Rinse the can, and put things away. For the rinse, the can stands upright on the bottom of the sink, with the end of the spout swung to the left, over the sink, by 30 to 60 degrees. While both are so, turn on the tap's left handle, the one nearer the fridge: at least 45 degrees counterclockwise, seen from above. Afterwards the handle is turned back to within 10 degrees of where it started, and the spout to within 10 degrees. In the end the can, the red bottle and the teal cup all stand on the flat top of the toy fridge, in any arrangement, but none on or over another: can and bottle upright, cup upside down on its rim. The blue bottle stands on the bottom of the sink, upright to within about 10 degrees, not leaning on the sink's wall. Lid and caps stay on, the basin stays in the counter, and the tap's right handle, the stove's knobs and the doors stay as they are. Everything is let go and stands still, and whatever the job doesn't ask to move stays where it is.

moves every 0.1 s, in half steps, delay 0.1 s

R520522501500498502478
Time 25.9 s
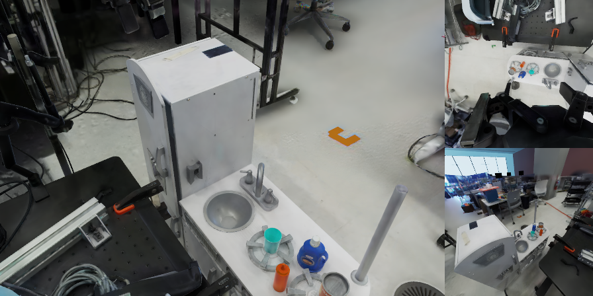C543 R475559369524596486439526575088e383479287

R542542505500498504478
R562562506500496504481
R562556504500496504491
R568560504500494504500
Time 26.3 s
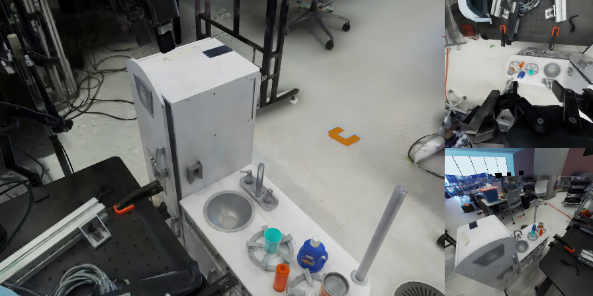C543 R478564370522597486439524575066e386477290

R572560506500494504500
R578564505500492504500
R564552504500492502500
R566556504500492502500
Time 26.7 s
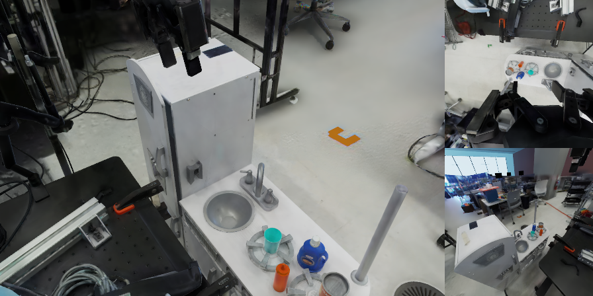C543 R487573371519597487437522575066e394475295

R568558506500492502500
R574564506500492504500
R564552506500494502500
R566556506500494504500
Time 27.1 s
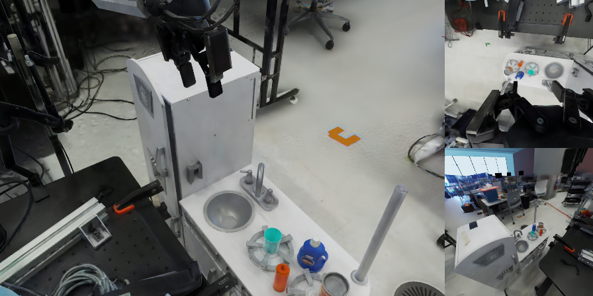C543 R494582371517598488435520573066e403473301

R568560508500492504500
R574568508500492504500
R564556508500494502500
R566560508500494502500
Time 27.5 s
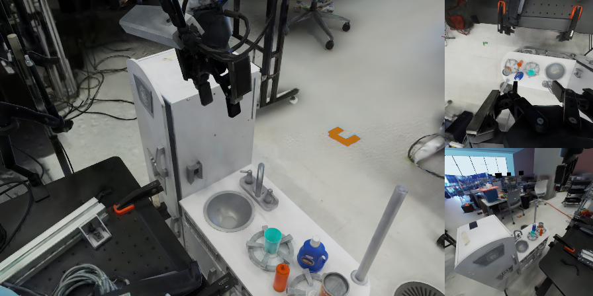C543 R501592371515598489433518572066e412473306

R566564508500492502500
R570572506500492504500
R560560504500492502500
R562564504500492504500
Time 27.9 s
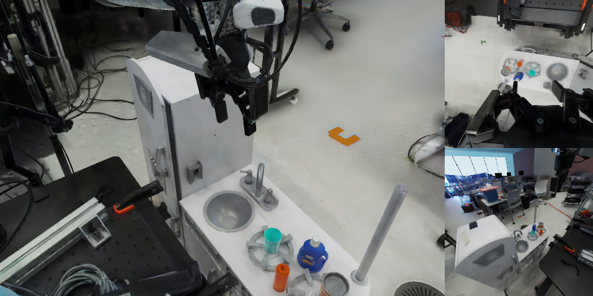C543 R507602371513599489432517571066e423474311

R562570504500492502500
R566576504500492504500
R556564504500492502500
R558570502502492502500
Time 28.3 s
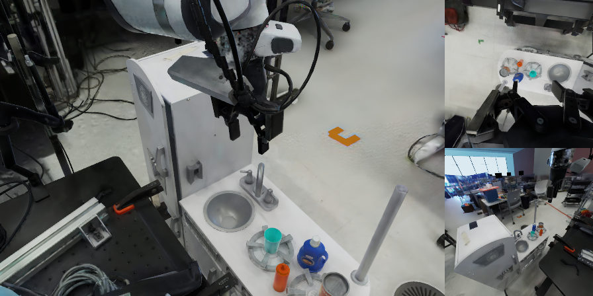C543 R513612371510599489430515570066e434478315

R558574502502492502500
R560582500502492502500
R552566500500494502500
R552572500500492502500
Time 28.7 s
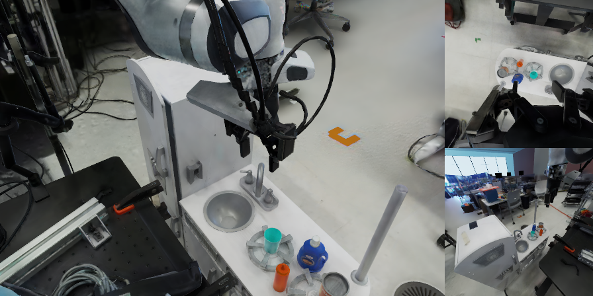C543 R518623371508599490428513569066e444482319

R554576500500492502500
R556584500502492502500
R550570498502492502500
R548576498502492502500
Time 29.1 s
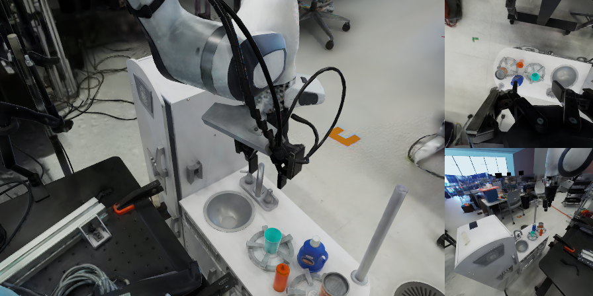C543 R523634370506599490427511567066e453488322

R548580496502492502500
R550588496502492502500
R544572499502492500500
R544578499500492500500
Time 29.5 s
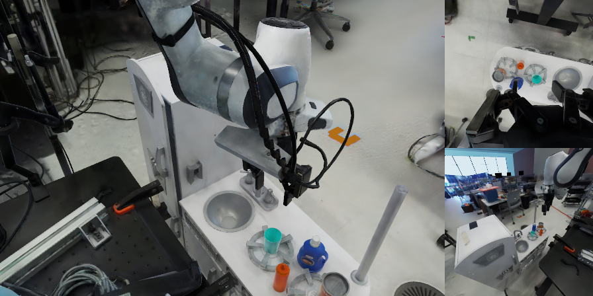C543 R527645369503600491425508566066e461495325

R544582499500492500500
R546590498502492502500
R542574499502492500500
R540580499502492502500
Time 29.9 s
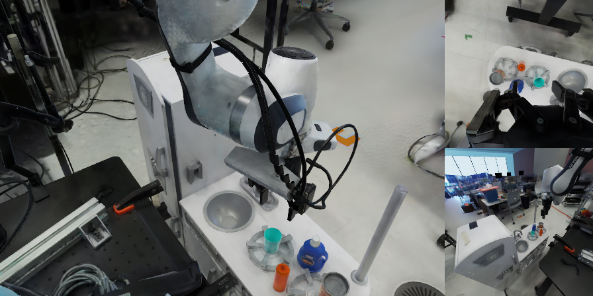C543 R530656368501600491424506564066e469504327

R540584499502492502500
R540592499502492502500
R536576501502492500500
R536582501502492500500
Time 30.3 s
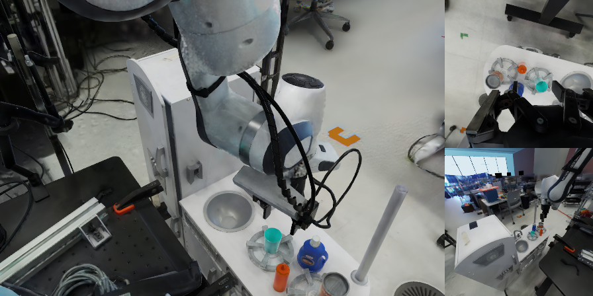C543 R532668368498600492422504563066e475513329

R534586501502492500500
R534590501502492500500
R532578499502492500500
R530574499502492500500
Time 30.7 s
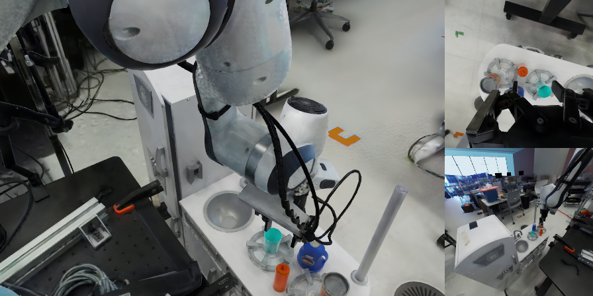C543 R533680368496600492421502562066e480523330

R528564501502494500500
R528556501502494498500
R526548503502494498500
R524540503502494498500
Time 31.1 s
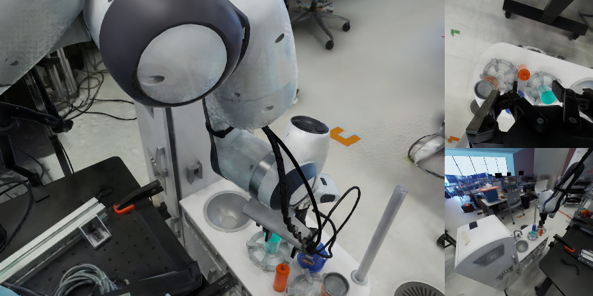C543 R534689367495600492420500561066e483531330

R522532501502494498500
R520528501502494498500
R520524499
R518524499
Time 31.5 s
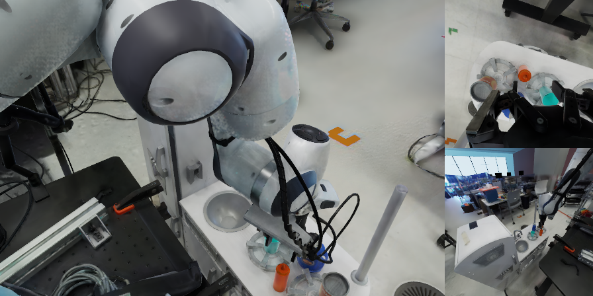C543 R535694368494600492420500560066e484536331

R518522499
R518518499
R518512499
R518508499
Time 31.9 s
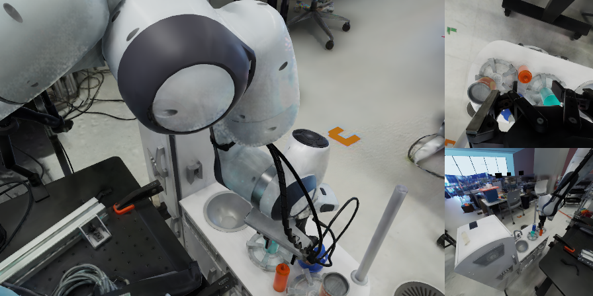C543 R535696368494600492420500560066e485538331

R516504499
R516502499
R514502498
R508502498
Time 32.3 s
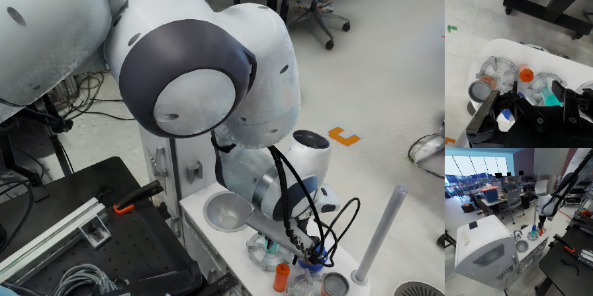C543 R537697368495600493419500559066e485539331

R504502500
hold
hold
hold
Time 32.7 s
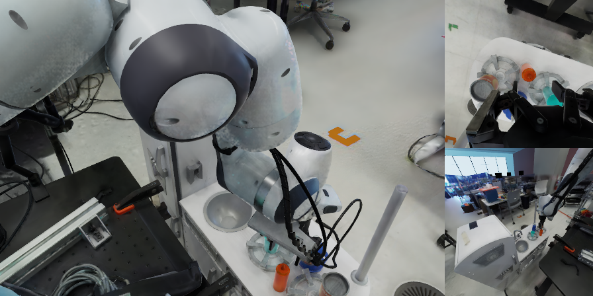C543 R538697367495600493419500558066e485540330

hold
R502524498
R506548494
R504566494
R504574492
R506568494
R508548496
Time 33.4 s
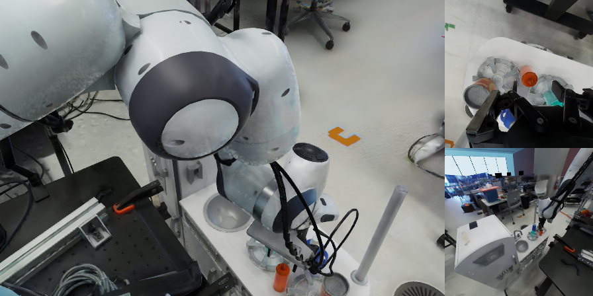C543 R537706367495600493419500558066e486547331

R510536498
R510528498
R508524496
R506522496
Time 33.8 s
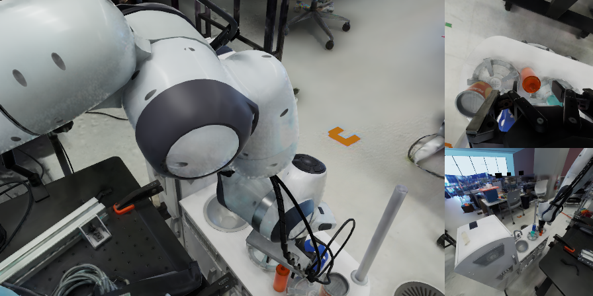C543 R537711367495600494419499558066e486552331

R506522494
R506522496
R506522496
R506520496
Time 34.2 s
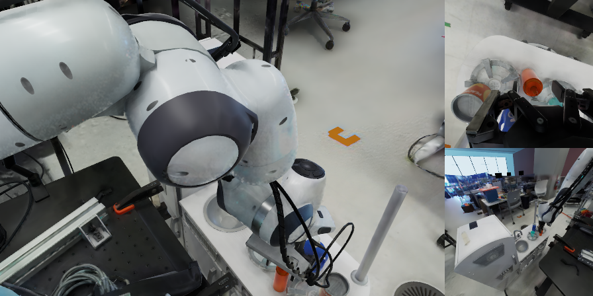C543 R537714366495600494419499558066e486555331

R506514496
R506508496
R504504496
R504500496
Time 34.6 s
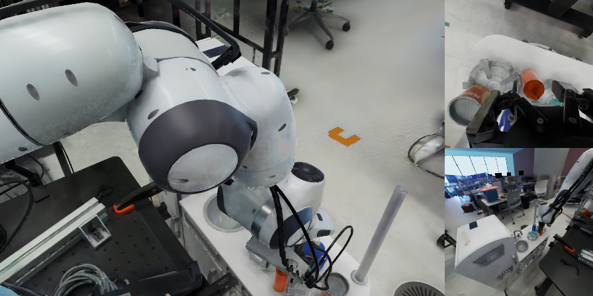C543 R537716366495600494419499558066e486557331

R504500496
hold
hold
hold
